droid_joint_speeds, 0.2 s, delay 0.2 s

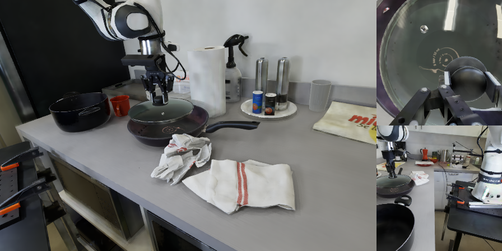R joints 0 31 4 -109 -4 138 -18, 621 40 132, -4 0 -100, -42 91 1, 47. Camera 265 -664 398, 50 75 -44, 80 -59 -9

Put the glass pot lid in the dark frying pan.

[0.01, 0.16, -0.01, 0.00, -0.02, 0.18, 0.02, 0.92]
